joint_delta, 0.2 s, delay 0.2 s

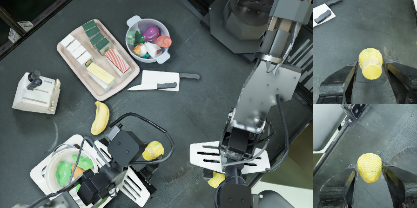R joints 26 5 25 7 32 -16, -215 -81 100, -30 35 -89, 78 63 -1, 34. L joints -8 7 32 -9 0 -8, -75 -19 116, -13 -76 -64, -97 -2 23, 33. Camera -98 -4 706, 15 -16 -97, -71 -70 1

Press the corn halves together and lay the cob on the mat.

R470388655572278494488 L446455623416279581489
